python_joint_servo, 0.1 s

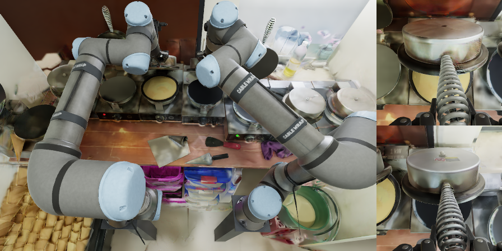R joints -44 -83 -86 -83 72 43, 507 -94 457, 43 0 -90, 0 -100 0, 35. L joints -93 -81 -91 -73 91 -3, 521 152 444, 43 0 -90, 0 -100 0, 35. Camera -200 3 1018, 57 0 -82, 2 -100 2
right.servo_j([-0.771, -1.443, -1.501, -1.452, 1.257, 0.743])
right.gripper.move(0.035)
left.servo_j([-1.618, -1.415, -1.584, -1.268, 1.593, -0.051])
left.gripper.move(0.035)

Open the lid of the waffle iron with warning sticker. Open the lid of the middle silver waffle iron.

right.servo_j([-0.835, -1.546, -1.328, -1.495, 1.272, 0.677])
right.gripper.move(0.025)
left.servo_j([-1.615, -1.515, -1.409, -1.335, 1.594, -0.048])
left.gripper.move(0.025)
